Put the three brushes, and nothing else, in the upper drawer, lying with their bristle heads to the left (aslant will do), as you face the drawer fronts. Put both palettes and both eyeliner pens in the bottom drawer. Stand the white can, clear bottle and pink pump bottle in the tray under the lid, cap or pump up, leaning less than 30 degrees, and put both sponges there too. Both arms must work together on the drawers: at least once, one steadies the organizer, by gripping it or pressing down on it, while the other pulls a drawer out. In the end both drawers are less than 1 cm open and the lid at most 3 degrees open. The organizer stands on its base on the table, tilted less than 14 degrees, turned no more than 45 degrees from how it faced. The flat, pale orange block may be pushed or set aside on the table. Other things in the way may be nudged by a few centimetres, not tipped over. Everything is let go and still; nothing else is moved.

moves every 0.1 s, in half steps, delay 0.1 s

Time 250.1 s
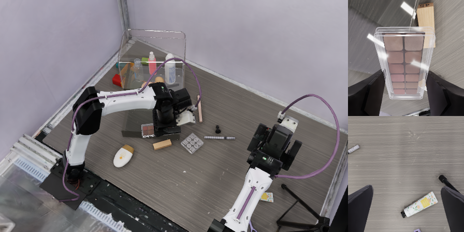C557 R583749377540565565585500448089 L487782418505599512508511401052

L505494605510530508490
L500498573507526507490
L499514548507522507490
L497530530504518507490
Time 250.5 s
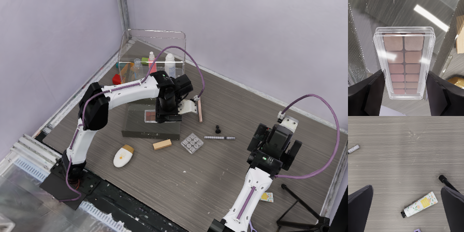C557 R583749377540565565585500448089 L487781431505599515499515401052

L501550521503512505490
L503568517502508503490
L501576513502506503490
L504570514
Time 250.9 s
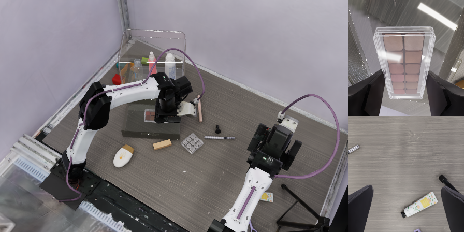C557 R583749377540565565585500448089 L487788432503599514494514401052

L507558515
L508546516
L507540515
L504536514
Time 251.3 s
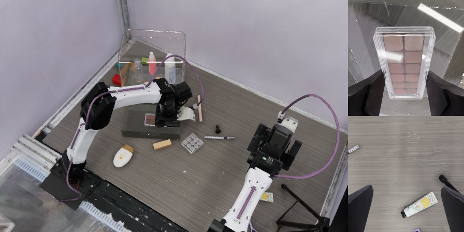C557 R583749377540565565585500448089 L488794432504599515493515401052

L502536511
L499532510
L499532510
L499532510
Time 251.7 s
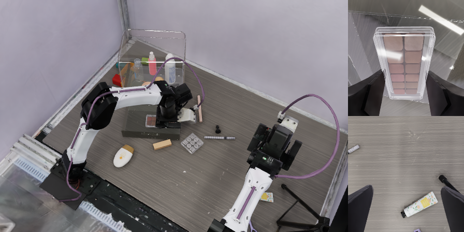C557 R583749377540565565585500448089 L488796432505599515494516401052

L496532509
L496528509
L496522509
L496518509
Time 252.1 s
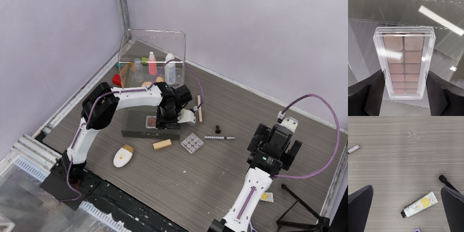C557 R583749377540565565585500448089 L488798432505599515494516401052

L496516509
L495516508
L495514508
L494510506
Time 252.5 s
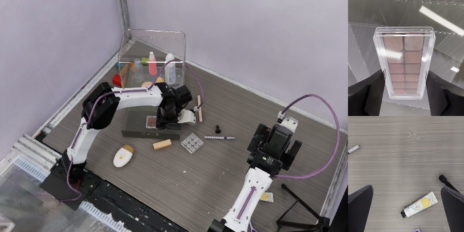C557 R583749377540565565585500448089 L488800433504599516493516402052

L498504504
hold
hold
hold
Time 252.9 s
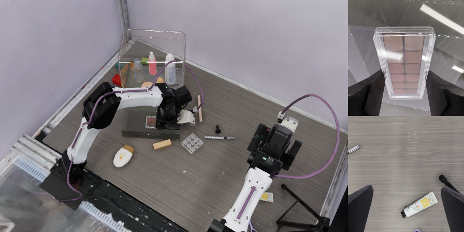C557 R583749377540565565585500448089 L488800434504599516492516402052

hold
L501500497500500500514
L499498498500500500512
L499498498500500500511
L501500497
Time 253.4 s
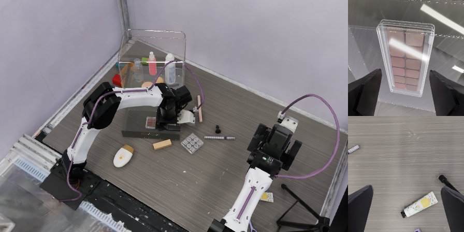C557 R583749377540565565585500448089 L488800434504599516492517402063

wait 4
L501480497
L501462497
L499440498
L503420501
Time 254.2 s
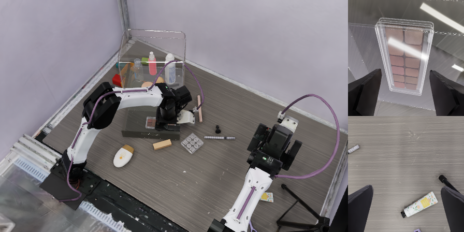C557 R583749377540565565585500448089 L487799433502599516492516402063

L510408496500504496500
L512404488499508494500
L525408468495520491526
L539412453492532486526
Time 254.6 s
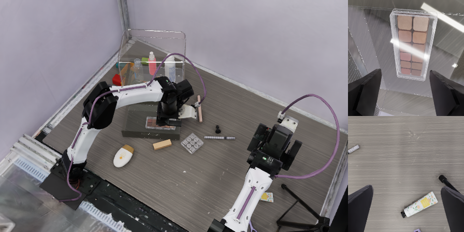C557 R583749377540565565585500448089 L489790434503599516491516402070

L556420435487542482518
L564426428482548478500
L566442432481550476500
L565456437479550478500
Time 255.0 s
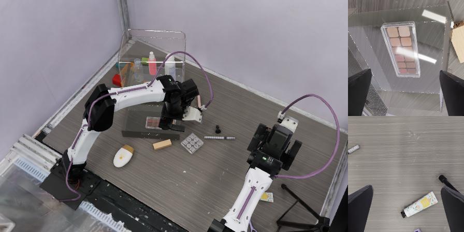C557 R583749377540565565585500448089 L498783426512599509473512405089

L565478442479550478500
L568494442478552479500
L571516443474552481500
L572532449474550481500
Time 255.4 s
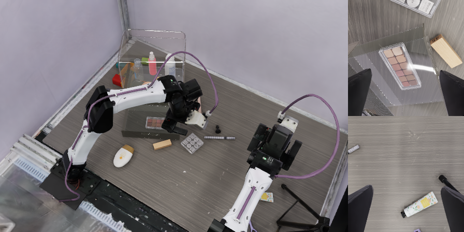C557 R583749377540565565585500448089 L505781419521598497453507412089

L560528461479538485500
L555524464481534484500
L553512468483530484500
L553508468484528482500
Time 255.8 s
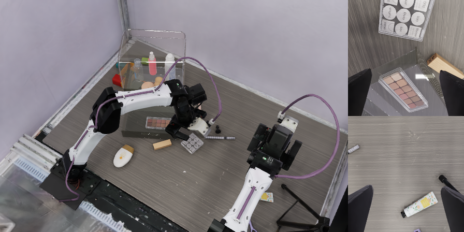C557 R583749377540565565585500448089 L511787416522596485440501420089

L548508468484526486500
L538508470485522488500
L535504474487518489500
L528504473488516491500
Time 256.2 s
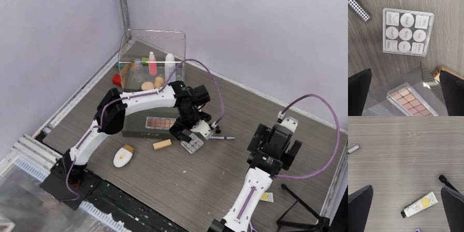C557 R583749377540565565585500448089 L515790414524595479433501425089

L528502473488516491500
L527504472486516492500
L526504473487514494500
L520500476488512496500
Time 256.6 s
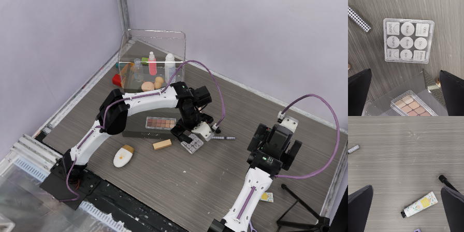C557 R583749377540565565585500448089 L518791413526594476430501429089

L513498476491508496500
L509494476491508496500
L507494477491506496500
L508494479491506496500
